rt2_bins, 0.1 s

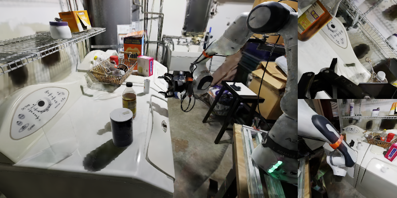R 607 -101 104, 74 65 15, 34 -56 76, 84. Camera 345 625 468, 34 -79 -52, -90 -43 5

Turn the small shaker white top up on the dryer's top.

0 129 120 121 146 139 125 1
